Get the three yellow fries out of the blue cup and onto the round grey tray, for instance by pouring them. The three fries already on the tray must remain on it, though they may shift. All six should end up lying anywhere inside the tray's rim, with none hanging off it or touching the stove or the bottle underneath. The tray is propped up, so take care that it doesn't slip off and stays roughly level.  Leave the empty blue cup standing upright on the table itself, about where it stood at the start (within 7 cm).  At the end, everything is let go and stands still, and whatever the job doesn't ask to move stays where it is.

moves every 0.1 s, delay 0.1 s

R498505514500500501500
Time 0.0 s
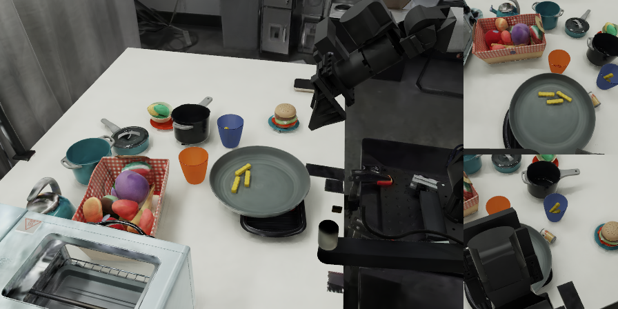C540 R542617421427567515520500598073

R497509528500499502500
R496514540501499503500
R495522542501497502500
R493529538500494500500
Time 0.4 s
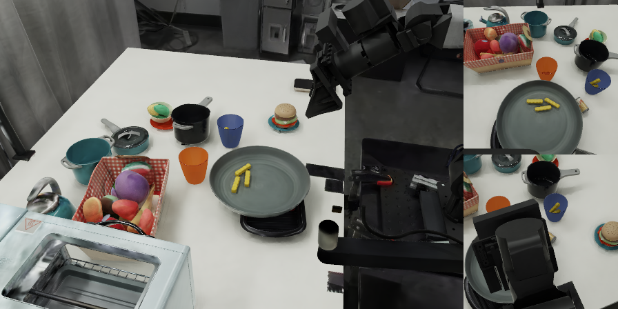C540 R542615431424562519524500597073

R491532536499493500500
R490530536499492501500
R491529535500492502500
R490528535500492502500
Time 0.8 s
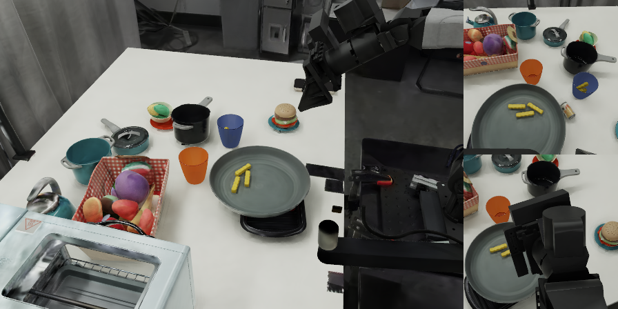C540 R540621445423561518523500597073

R490529535500492503500
R490529536499493503500
R490528536500493504500
R489526536500493504500
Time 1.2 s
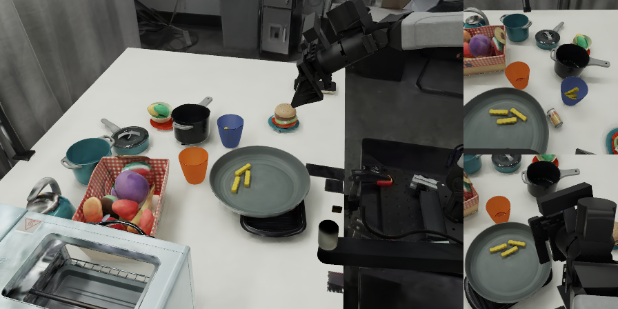C540 R538628458420558516521501598073

R487523537501493506500
R485521538501493506500
R483519539502493508500
R482519538503493509500
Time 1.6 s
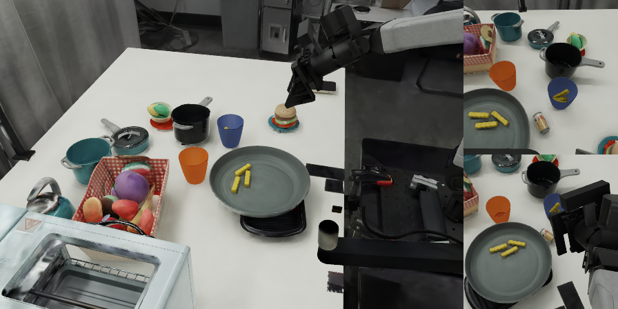C540 R535636470418556513518502598073

R482521537503493509500
R479525532502493510500
R475528528502492512500
R475528523503492512500
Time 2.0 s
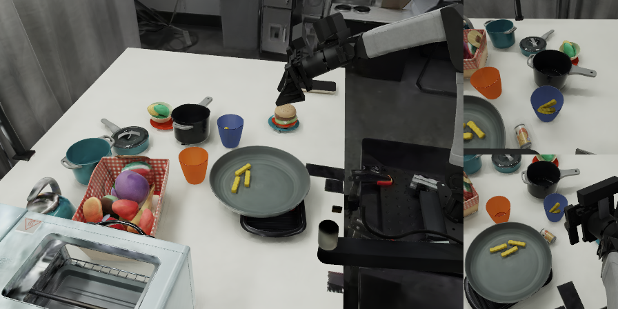C540 R530643482413548511514502599073

R480520516502494510500
R482515510502496507500
R482510507502497505500
R482512505501498504500
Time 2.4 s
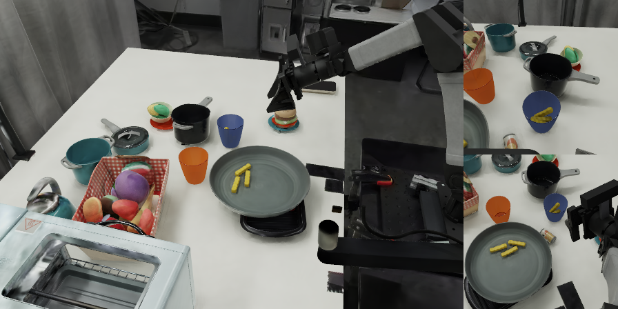C540 R525650487409541508509501600073

R484517502
R487521497497499500500
R489521497497499499500
R491519499497500499500
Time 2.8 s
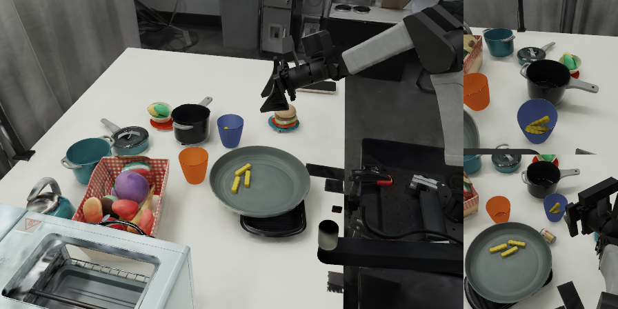C540 R521651488408538508508499600073

R492517501
R492518501
R493519500
R495518500498501498500
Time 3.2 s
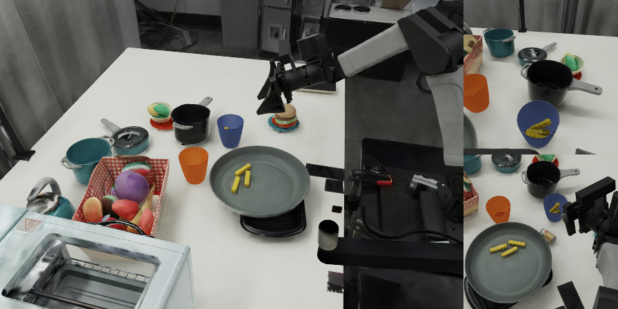C540 R518653488408538507507499600073

R497516499497501498500
R499514500497501498500
R499514500497501498500
R499514500498501498500
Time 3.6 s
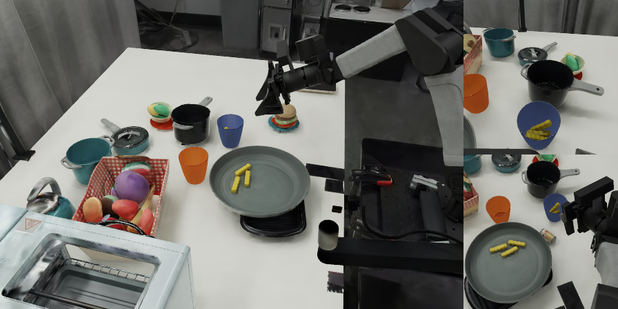C540 R518654488408538507507499600073

R500515500497501498500
R500514499497500498500
R500510499
R500503499
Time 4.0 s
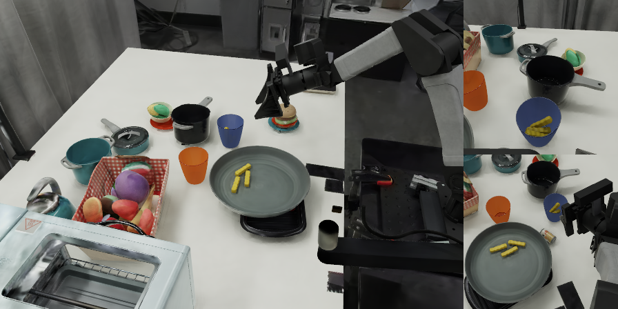C540 R518657488408539507508501600073

hold
R500498499
R500498499
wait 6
R492511499
R484524498
R479534498
R476540499
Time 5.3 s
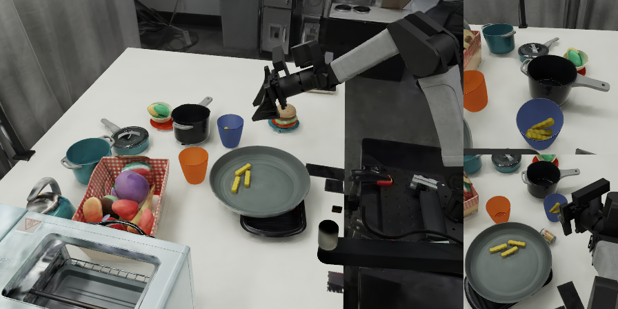C540 R515659488408539506507501600073

R479535502
R480524507502503501500
R483512510504503502500
R485508511504503503500
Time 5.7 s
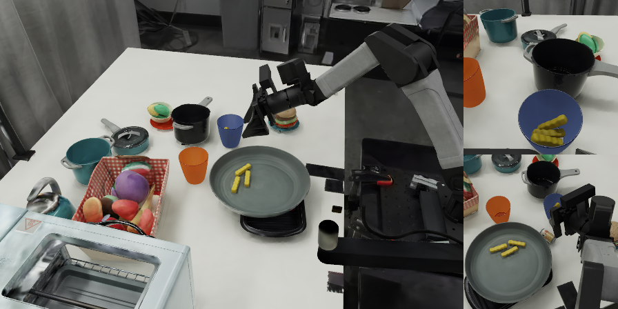C540 R508671485409541503506504600073

R487508510503503502500
R489510508502503501500
R491512505
R492513504
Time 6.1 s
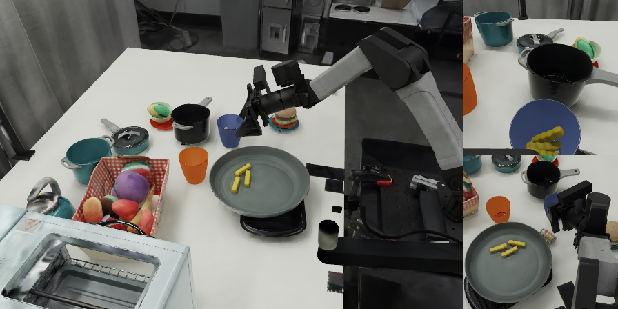C540 R504672487408540505507502600073

R492513504
R493513505
R494511504
R497509504
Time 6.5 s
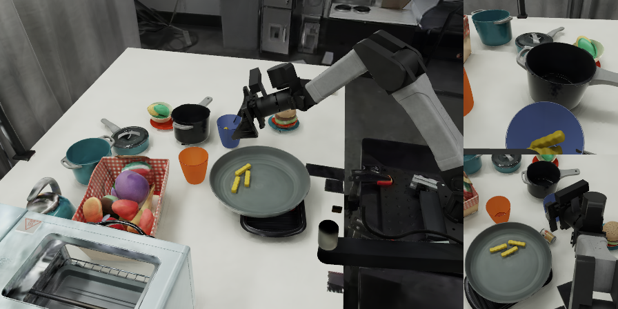C540 R502674487408540506507502600073

R498508504
R499507504
R499507504
R500507503
R500507503
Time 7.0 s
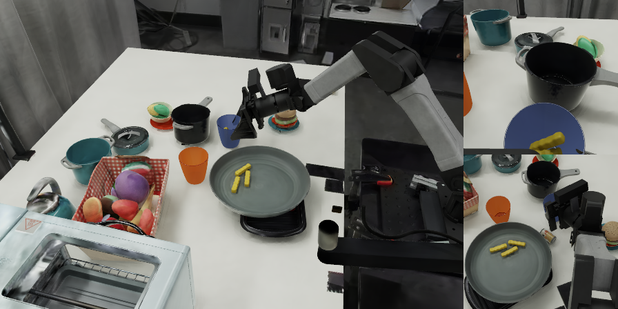C540 R501674487408540506507501600073

R500507503
R500505502
R500502501
hold
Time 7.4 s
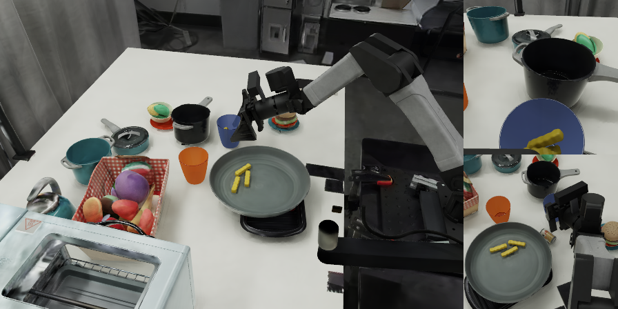C540 R501676488409540507508501600073

R500498501
hold
hold
hold
R501499500500499500492
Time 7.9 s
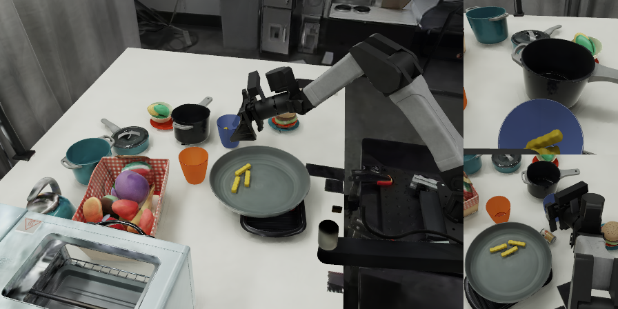C540 R501676488408540507508501600073

R500499500500499500492
R500499500500499500483
R500499499500499500483
R500499499500499500483
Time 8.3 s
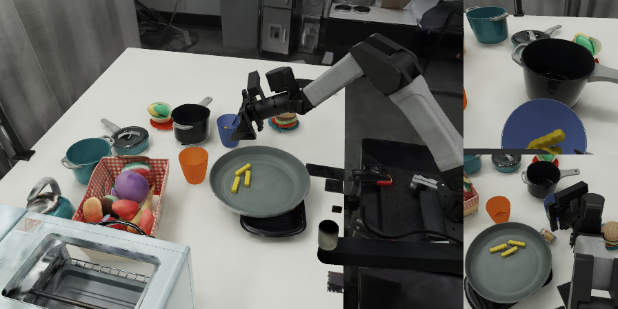C540 R501676488408540507508501600066

R500499499500499500483
R500499499499499500492
R500499499499499500492
R501487498499499500492
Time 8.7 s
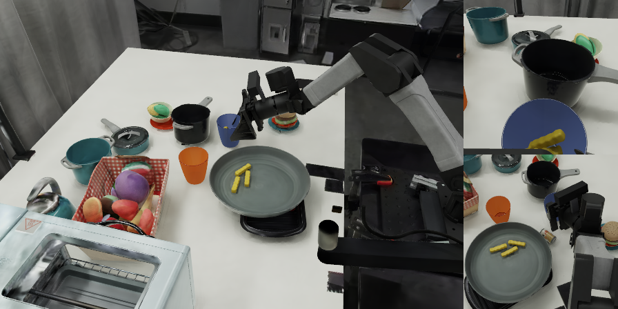C540 R501676488408539507508501600065

R502477498
R505461498
R508443499
R508436497498502500490
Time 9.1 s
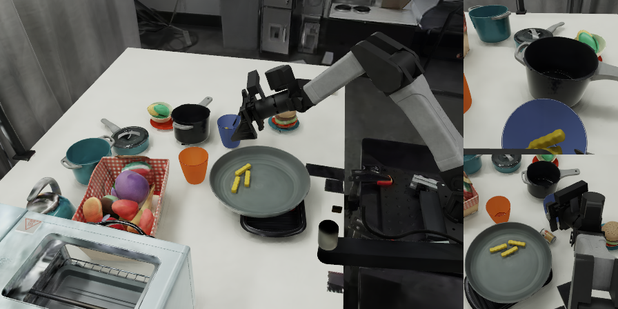C540 R502675487409542505507504600065

R507437496497504499490
R506456497497504499490
R506477498497503498490
R506492498497503498490
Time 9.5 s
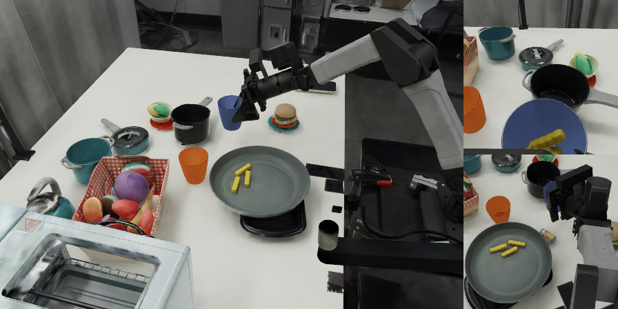C540 R502659486409541505508504600065

R506497499497503498490
R504494500499503499490
R503493501
R503492501
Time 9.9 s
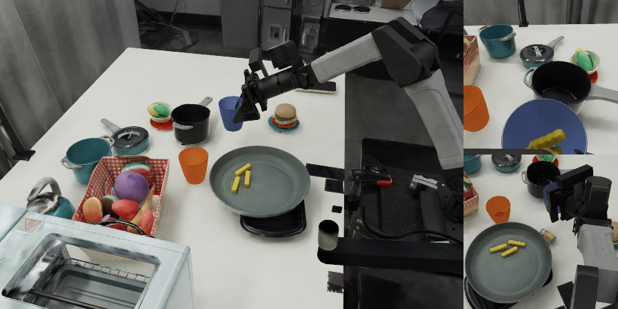C540 R503659485410543505509507599065

R502491501
R501492500
R501496499
R501501499
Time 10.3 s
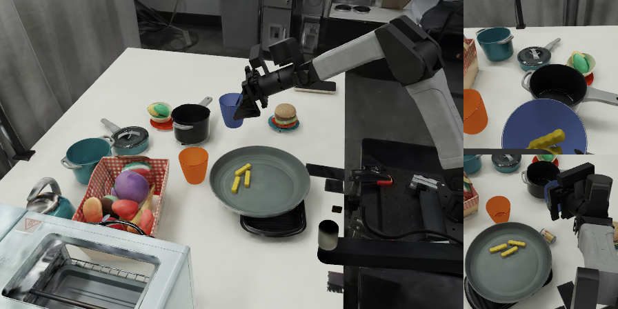C540 R503656486410543507511506599065

R501505499
R501505499
R500504500
R500503500
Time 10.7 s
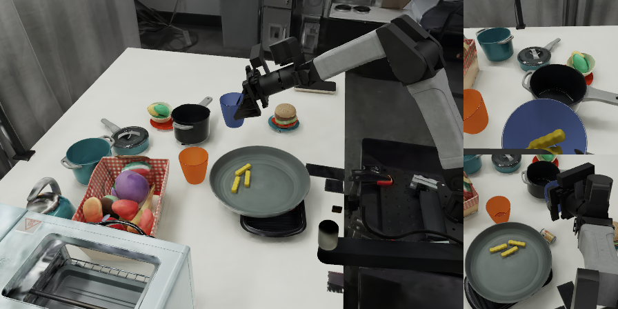C540 R504657486410543507511506599065

hold
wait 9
R502493488495502497490
R506484476490504494490
R511482464487506492490
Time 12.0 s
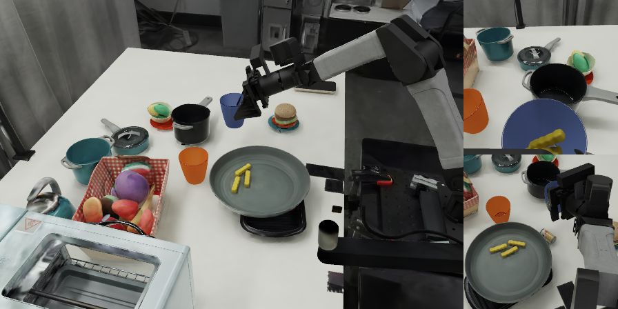C540 R504657485410544507512508599065

R513477453486507491490
R514478450485507491490
R512486464488507493490
R515495466488508492490
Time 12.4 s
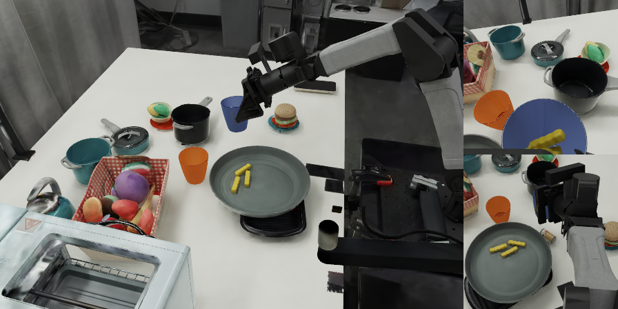C540 R505650472413550505516517597065

R519502462487508491490
R521503456486509489490
R516498464489507492490
R513494463489506493490
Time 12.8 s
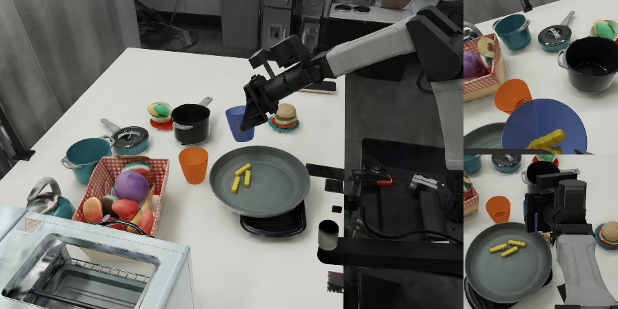C540 R510651459418558504524527593065

R515494463489507493490
R519497457488508491490
R518497466490507492490
R517497463489507492490
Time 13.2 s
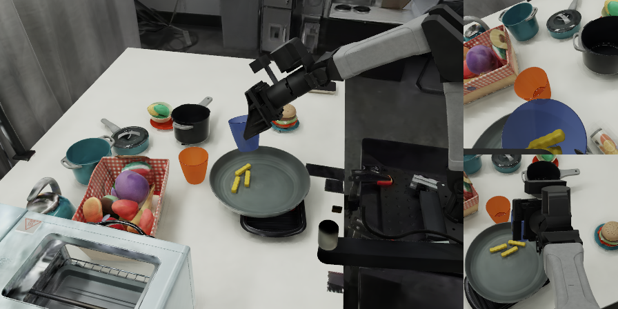C540 R512650449421561503528533590065

R518498462489508492490
R521500457487509491490
R518499465489508492490
R517499464488508492490
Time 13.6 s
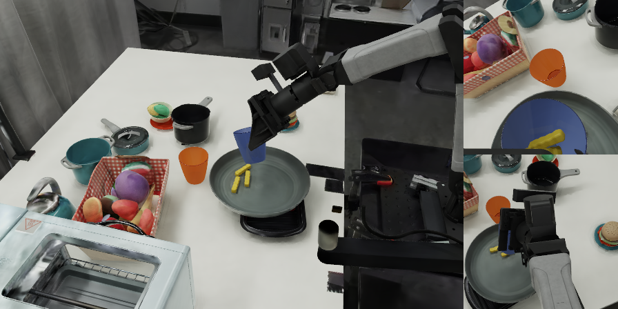C540 R516650436425566499535540584065

R519499463488509491490
R522500458486509490490
R519500466489508491490
R519500465487508490490
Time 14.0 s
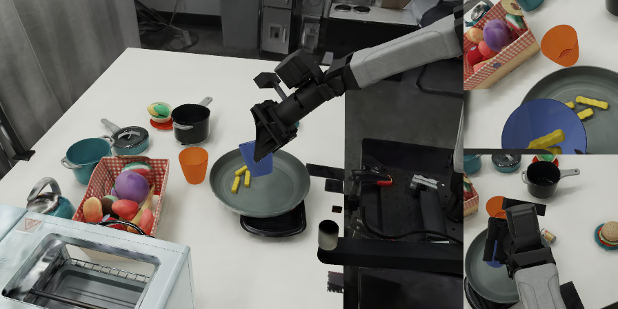C540 R519649426429570497541546579065

R520502464484510488490
R520502468485510489490
R520503469483511487490
R519503471481512486490
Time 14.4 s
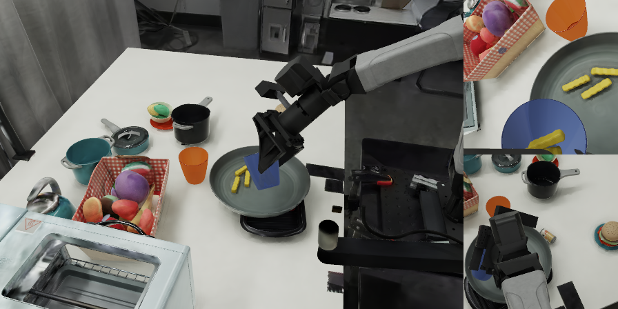C540 R521650416434575492550552570065

R515505481478513484490
R511506488476513484490
R505508494475512484490
R501511498474512484490
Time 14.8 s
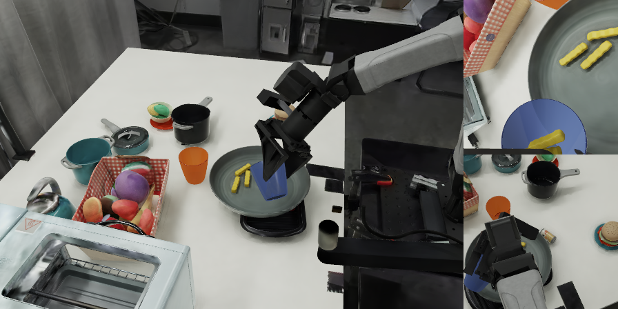C540 R524651410442580485563556554065

R501511499474512483490
R502509498473511483490
R501504498473511484490
R501501498473511484490
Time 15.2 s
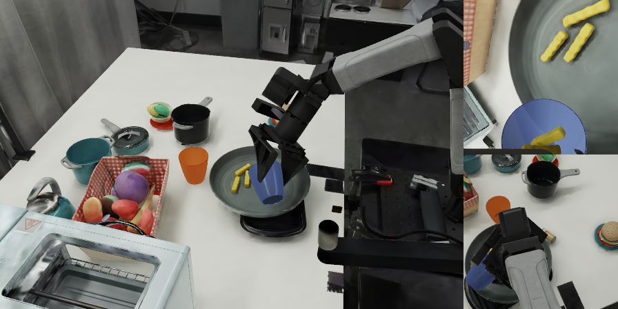C540 R523655412451583473577555533065

R502498499473511484490
R502497499473511484490
R502496499472511484490
R502497500472512483490
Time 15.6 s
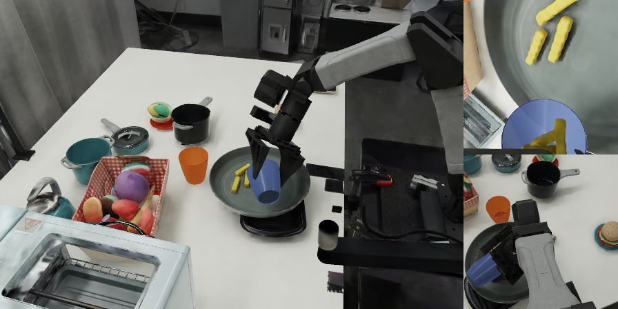C540 R521656414458582460586550512065

R503496500472511483490
R503494501473511484490
R504493499478508487490
R503491499479508488490
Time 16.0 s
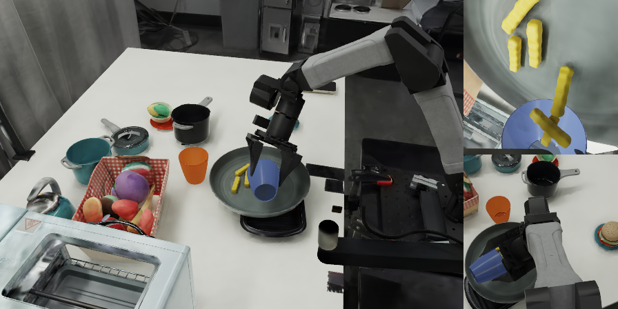C540 R520656416464577447592539493065

R502490499479508488490
R501492500481508489490
R502494500485506491490
R503495498489504493490
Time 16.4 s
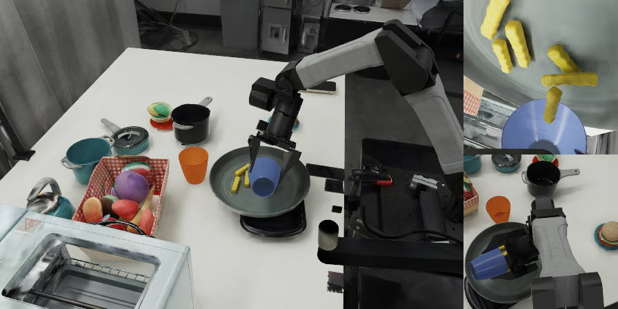C540 R520655417466571439594529482065

R502495498493502495490
R501496498494501497490
R501497499495501497490
R501498499495501497490
